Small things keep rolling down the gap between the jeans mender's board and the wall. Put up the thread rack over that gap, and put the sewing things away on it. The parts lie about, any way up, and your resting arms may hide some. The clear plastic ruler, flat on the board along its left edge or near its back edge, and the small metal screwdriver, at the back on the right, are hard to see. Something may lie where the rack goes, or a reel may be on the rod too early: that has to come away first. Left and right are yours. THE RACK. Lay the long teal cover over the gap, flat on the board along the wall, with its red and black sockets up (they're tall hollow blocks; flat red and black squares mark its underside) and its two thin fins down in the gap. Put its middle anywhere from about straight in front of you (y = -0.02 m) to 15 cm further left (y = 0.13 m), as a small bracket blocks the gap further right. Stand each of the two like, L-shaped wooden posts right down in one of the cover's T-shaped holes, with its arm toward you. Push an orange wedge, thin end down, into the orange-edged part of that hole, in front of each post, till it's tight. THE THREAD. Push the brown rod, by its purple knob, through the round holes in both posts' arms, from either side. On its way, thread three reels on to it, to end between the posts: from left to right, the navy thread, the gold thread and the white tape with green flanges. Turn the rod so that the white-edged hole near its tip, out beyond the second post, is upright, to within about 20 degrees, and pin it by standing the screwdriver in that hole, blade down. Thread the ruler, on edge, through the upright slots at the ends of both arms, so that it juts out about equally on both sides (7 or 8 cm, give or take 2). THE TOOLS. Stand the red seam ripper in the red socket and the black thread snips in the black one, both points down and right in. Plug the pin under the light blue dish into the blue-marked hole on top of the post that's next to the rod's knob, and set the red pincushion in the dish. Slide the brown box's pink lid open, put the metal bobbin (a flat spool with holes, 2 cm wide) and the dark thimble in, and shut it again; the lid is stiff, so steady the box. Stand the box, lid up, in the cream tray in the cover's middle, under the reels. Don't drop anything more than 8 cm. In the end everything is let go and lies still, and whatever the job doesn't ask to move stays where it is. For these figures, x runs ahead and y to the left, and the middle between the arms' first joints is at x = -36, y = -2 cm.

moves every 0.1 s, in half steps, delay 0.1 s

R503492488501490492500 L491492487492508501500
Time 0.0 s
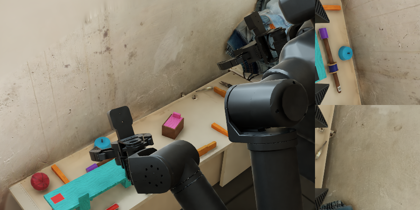C538 R560692566438560551564501577108e655682492 L471692456466558574591500541108e549676357

R506484479500478484500 L482484476486518503500
R508468481504472480500 L471476467479524506500
R517472492504472476500 L471478465477526508500
R517478490503470474500e557410636 L473480467475526508500
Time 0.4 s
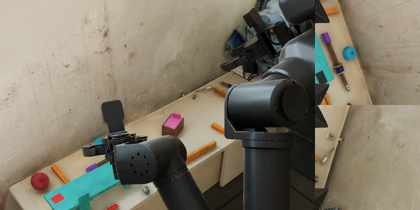C538 R561689559438568539549495587108e659675507 L468688451477566571597507525108e537669351

R517478492503468472500e544400627 L477484468475528506500
R515480495505470474500 L477482470475528506500
R509482489504470476500 L477484470475526508500
R508482485502470476500e510398579 L477484472475528508500
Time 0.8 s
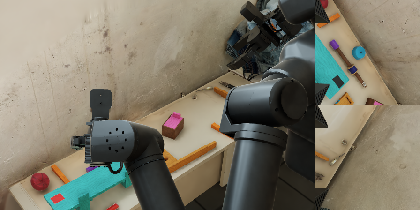C538 R564686555444578526526487596108e665657528 L464685445488577562599514503108e521655345

R509482489502470476500e507390575 L479486472475528506500
R511482491504470476500 L477486472475528506500
R509480491504470476500 L479486472475528506500
R507478491504470476500e483394547 L479486472475526508500
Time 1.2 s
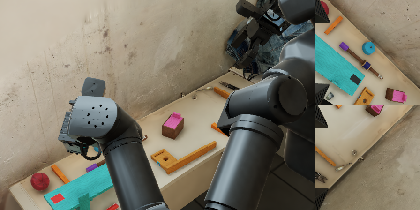C538 R565683550453587513500485599108e665638541 L461681440497587549596516479108e510641344

R509478493504470476500e482394538 L479486472475528508500
R509476493506470477500 L481484474477528506500
R509476491506468477500 L477484472477528506500
R507476487504468478500 L477482472475528506500
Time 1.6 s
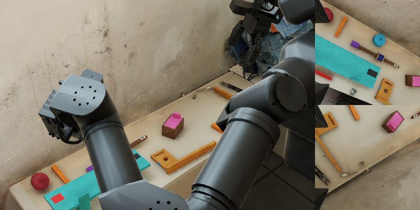C538 R568680547467594505476487596108e660620547 L457678434501594534589515456108e503632345

R506476484504468478500 L477482472475526506500
R506480481504472478500e471432509 L477482474479524506500
R506482482504476482500 L480484476483520504500
R505484490503482488500 L484486480486516503500
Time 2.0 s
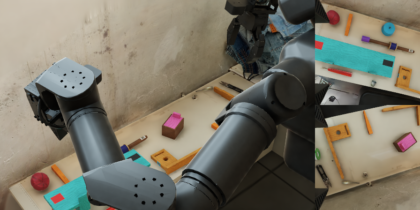C538 R569676543481598500456491589108e655608549 L453675429503598519579509439108e498626348

R503490494503488492500 L489490487492510503500
R503492494503490494500 L489492489494506501500
R503492492503490494500e492460497 L491494489494506501500e494482503
R503492490501490492500e490456495 L489492489494508501500e494480503
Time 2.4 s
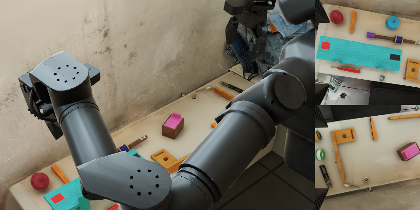C538 R570675541486599500448493585108e653602549 L451673426502599513575507434108e496623350

R502488496501492492500 L491492489494508501500
R500490498503492494500 L491494489494506501500
R500494496502494496500 L495496493496504502500
R500496498 L496498498
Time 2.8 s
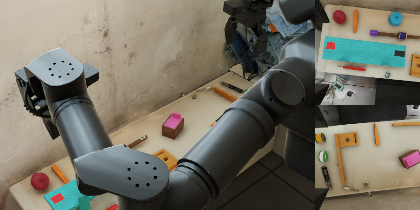C538 R571673540491600500444495583108e651597549 L450672425502600510572505431108e495621350

Re502484496 L498498498
Re502486496
hold
hold
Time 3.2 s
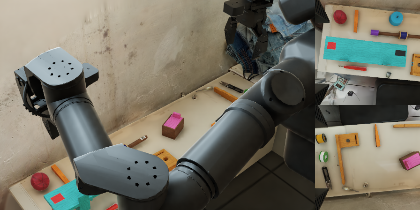C538 R571673540491600500443495582108e651595549 L450672424502600509571505430108e495621351

hold
hold
L505514509498502502500
L509528515
L518548524494506501500
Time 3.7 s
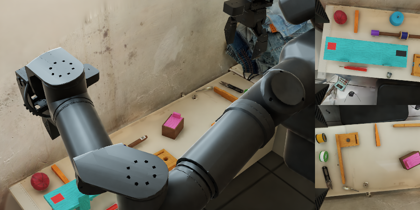C538 R571673540491600500443495582108e651595549 L450674426501600508571505430108e494621351

L521562528492506503500
L520552524492506501500
L520550520492506501500
L517558528492506503500
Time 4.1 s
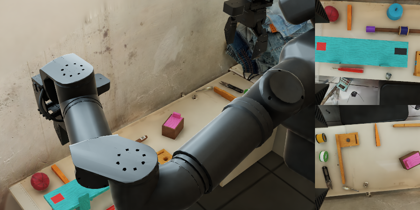C538 R571673540491600500443495582108e651594549 L453683430499600504568503427108e492620354

L523562526490506503500
L517538514494504501500
L511532509496504502500
L507534513
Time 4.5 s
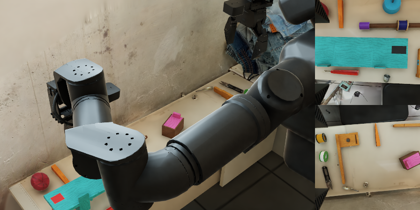C538 R571673540491600500443495582108e651594549 L455693435497600499566502425108e488618359

L511536511496502500500
L511530507496502500500
L507524507
L506516505498502500500
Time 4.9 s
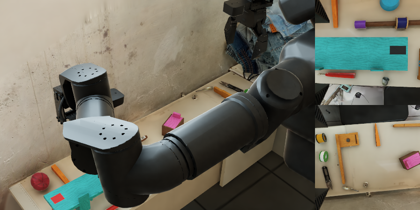C538 R571673540491600500443495582108e651594549 L457699437496600497564500424108e487617362

L502512500
L500514500
L500516500
L502518500
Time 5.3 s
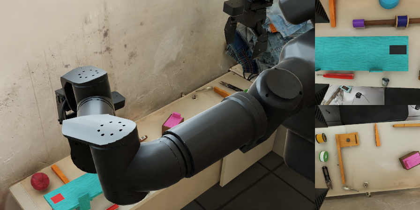C538 R571673540491600500443495582108e651594549 L457701437496600497564500423108e486617363

L502518500
L502512500
L502504500
hold
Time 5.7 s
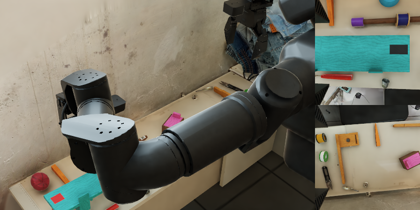C538 R571673540491600500443495582108e651594549 L457703437496600497564500423108e486617364

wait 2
L502514500
L502526500
L502536496
L500536496
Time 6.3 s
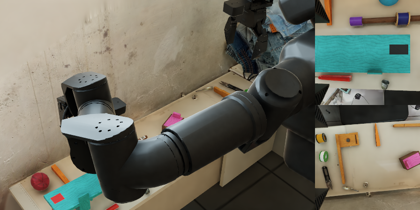C538 R571673540491600500443495582108e651594549 L457707438496600497564500423108e485617364

L500528496
L500520498
L500518498500498500500
L500518498
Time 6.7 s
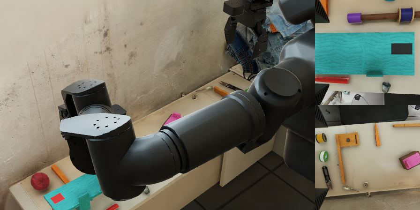C538 R571673540491600500443495582108e651594549 L457712437496600497564500423108e485617366

L500514498
L500512498
L500514498
L500516498
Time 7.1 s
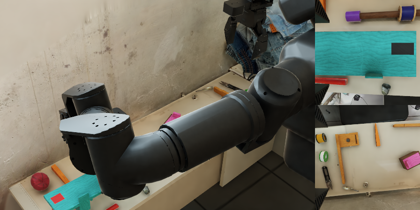C538 R571673540491600500443495582108e651594549 L457715437496600497564500424108e484617366

L498510498
L498504498498500500460
L500502500500500500460
L502502500500500500460
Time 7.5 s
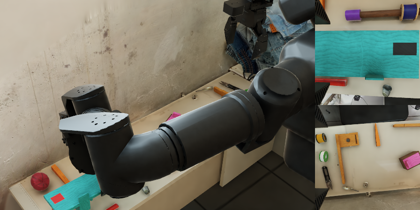C538 R571673540491600500443495582108e651594549 L457716437496600497565500424089e484617367

L502502498500500500473
L500500498500500500481
L500500498500500500481
L500500498500500500481
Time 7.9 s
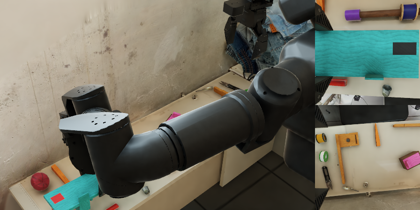C538 R571673540491600500443495582108e649595549 L457716437496600497565500424082e484617366

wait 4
R485502486492506501495 L502482500
R473504473484510500495 L502462502
R459504466474516501488 L504444520512506503490
R456504461470520501489 L507434535524510504490
R455504463468522501486e466502503 L520448542532514503490
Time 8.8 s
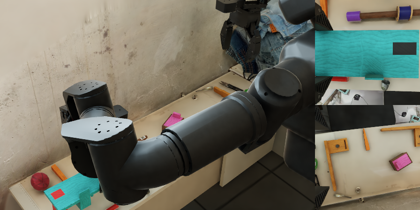C538 R564673533489598485452508587098e644597550 L459708438497600502562504422082e487618361

R457506464468522501490e472496499 L525466549538516506490
R460504474470524499488 L527476547538518506490
R463504472468522501492 L526478543536518506490
R463504470468522501489 L522476540538518506490
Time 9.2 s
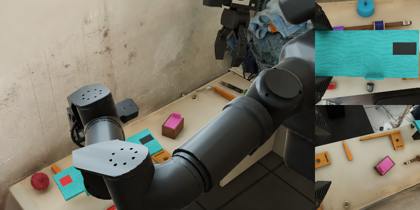C538 R555674525485592464466529589084e639599550 L465704446496596528552526419082e495622351

R465504470468522501492 L520478538538518506490
R465504470468520501490e490512501 L520480536536516506490
R467506473468522501493e492512501 L521482534536516504490
R468508477468522499490 L519482534536516504490
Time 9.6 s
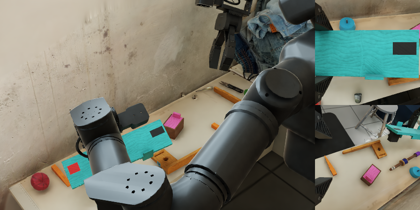C538 R548674519477581446479550584074e636603550 L471701454498585553540549423082e501626345

R468506477468522499492 L517484532536516504490
R471508473468522499490 L517482532536516504490
R471508473468522501493 L517484530536516504490
R471508473468522501490 L517482532536516504490
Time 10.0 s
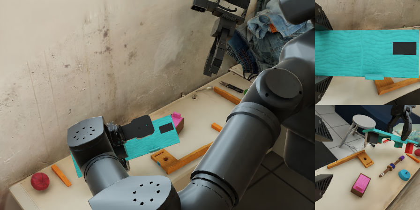C538 R541674513467567433490568573063e636608550 L475698460504568573530569434082e503628344

R472510475468522499493 L519484530534516503490
R472510475468522499490 L519482532534516503490
R472510475468522499493 L521482532536516504490
R472510475466522499495 L521482534536516504490
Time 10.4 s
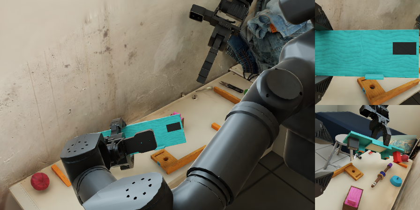C538 R534674507456550426500583555053e636615550 L480695466512548587521584450082e500627347

R471510473466522499500 L523482532534516503490
R471512473468520499500 L525480535534518503490
R471510471468520499500 L527480535536518504490
R469508467468520501500e511554489 L528482537534518503490
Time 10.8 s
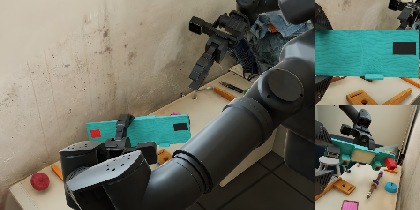C538 R526674502443531424507594534051e638624549 L485691473522524595514595473082e491623356

R470510461468520501500e511556487 L530486539532516503490
R464506460466520501500 L531488535528514503490
R464506458466520499500 L529490531522512502490
R481504470480510500500 L514492520512508501490e481490544
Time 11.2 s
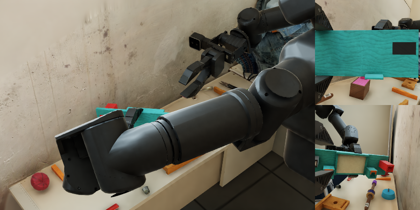C538 R518675496431514429510599509051e639632547 L491689480531506595510599491082e483618370

R487504471486506501500 L503492510e492492521
R476500478484510500500 L495492506
R477502470482508500500 L497490506
R482502474486506501500 L497488508
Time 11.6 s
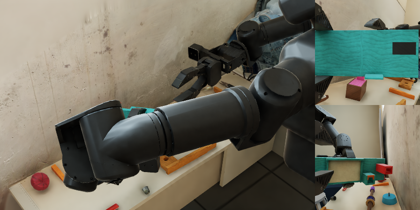C538 R514676492427507432510599500051e638637546 L492689480533505594510599491082e481617374

R490500483492504501500 L495490506
R493498485e501518492 L497492506
R491498487e499516494 L500494504
R489498485498500500500 L500496502
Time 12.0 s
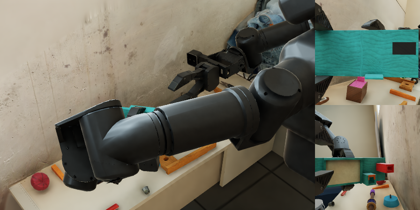C538 R511676489426504433510599495051e637641544 L492688481533504594509599492082e481617374

R489500487
R489498489498502500500
R491498489
R499498492
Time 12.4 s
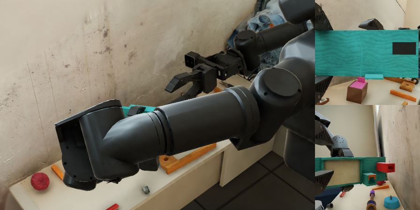C538 R509676487425504434510599494051e635642543 L491688481533504594509599493082e481617374

R501498494
R500498496
R500498496
R502498498
R502498498
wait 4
R489500491500500502490
R480502482500500502490
R472504475500500500483
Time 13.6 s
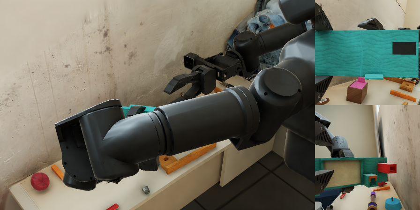C538 R507676485425503434509599493044e634643543 L491688481533504594509599493082e481617374

R472506477500500500488
R480504484500500500492
R485504488
R485504490
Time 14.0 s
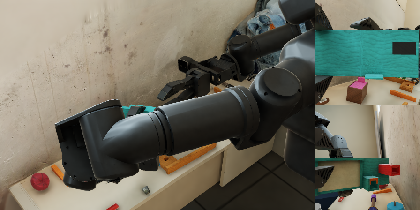C538 R503676481425502434509599493033e630644541 L492688481533504594509599493082e481617374

R485502488
R489502493
R491504493
R489504493
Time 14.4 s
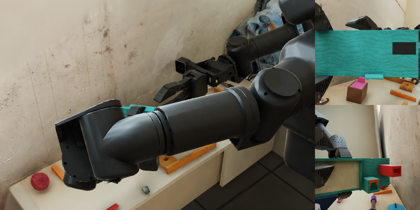C538 R501676479425503434509599494032e628645541 L492688481533504594509599493082e481617374

R487504491
R490502495
R496504498498500500468e499510494
R498504500500500500468e501510494
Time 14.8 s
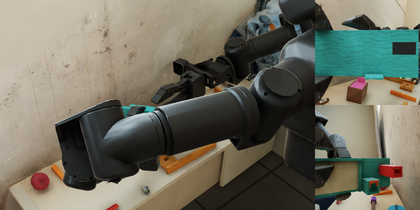C538 R499676478425502434509599493027e626646540 L492688481533504594509599493082e481617374

R498504500500500500478
hold
R498498502500500500495
R498498500500500500495
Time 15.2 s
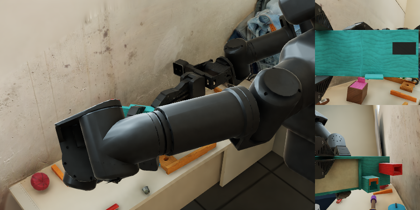C538 R499677478425503434509599493006e626647539 L491688481533504594509599493082e481617374

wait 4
L500500500500500500518
L500500500500500500518
L500500500500500500515
L500504498498500500507
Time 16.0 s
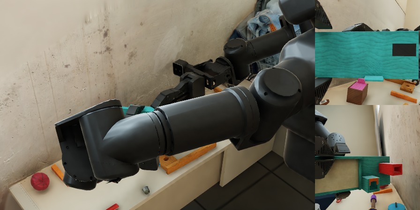C538 R499677478425503434510599493006e626647539 L491687482532503595509599493098e481617374

hold
hold
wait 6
R502482504508496503495 L495498489
R503462506516492504495 L492498477
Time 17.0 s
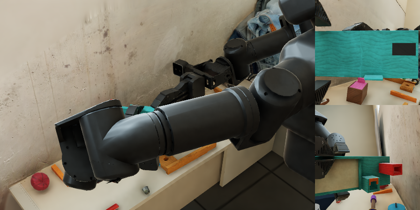C538 R499677478426504433510599495006e626645540 L491687481533503594510599493099e482617373

R503438512525488507495 L486500462
R503426514531484509495 L483500454
R500426516535482512495 L482498462
R500432516535482512495 L485498472
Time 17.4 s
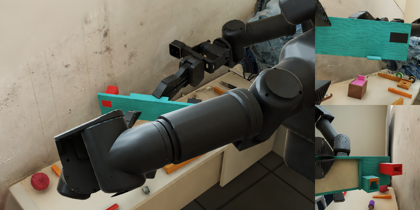C538 R501665479433514427504599516006e624636544 L489688473533504594510599492099e484618368

R500438518535484510495e479448510 L491498487
R498440520535484510495e475450508 L494500495
R498440522535482512495
R497446526535482512495
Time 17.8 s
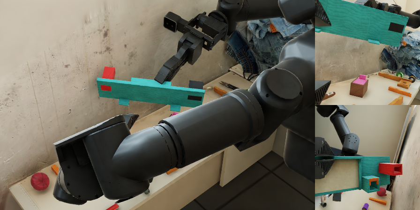C538 R502654482443529423494592539006e620625546 L488687471532504595510599493099e485619366

R501450532535484510495
R502456538535484510495
R503468547535484512495
R505482553535484512495
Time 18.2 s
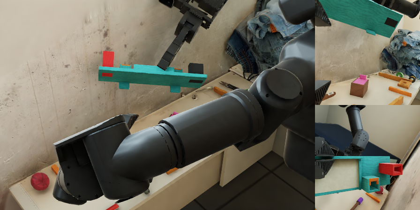C538 R505647488451544425481579559006e615613546 L488687471532504595510599493099e485619366

R507490553533486509495
R507492553533486509495
R509492553535484510495
R509492553535484510495
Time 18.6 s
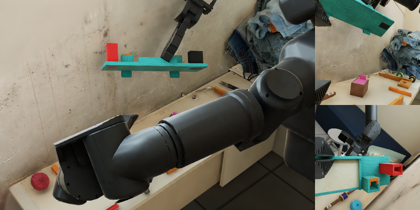C538 R507647497456557431470563571006e613606545 L488687471532504595510599493099e485619366

R507498551535484510495e500478498
R509510547535484510495e504486500
R507526533533482509495
R505540529533482509495
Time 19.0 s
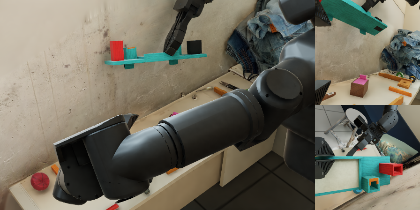C538 R510650507461572443455539580006e614601545 L488687471532504595510599493099e485619366

R505552527533484509495
R506556523533484509495
R504560519533482509495
R502566516533482507495
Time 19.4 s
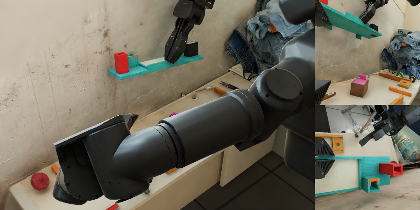C538 R511661512462582456443516580006e616602546 L488687471532504595510599493099e485619366

R503572514529486507495
R503576512523490506495
R503558510516494504495
R503558510506498501495e502538502
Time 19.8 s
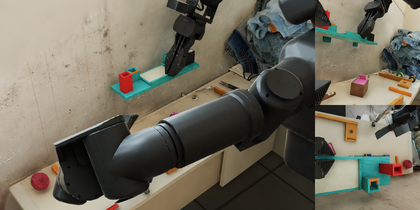C538 R512675513463587467436502577006e617606546 L488687471532504595510599493099e485619366

R497564514e504548502
R499576512
R499550510
R498550516
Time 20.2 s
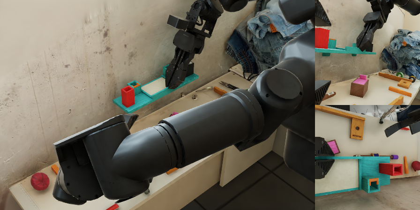C538 R512687514463587467435502576006e617613547 L488687471532504595510599493099e485619366

R492560519
R496578520
R499554512
R495542512
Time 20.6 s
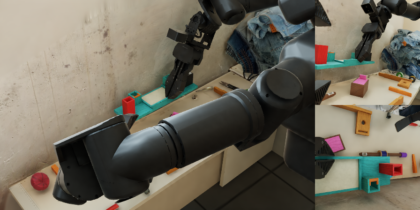C538 R512699516463587467436502576006e617618546 L488687471532504595510599493099e485619366

R488540517
R492546517
R495540514e497528494
R493528511e497524494
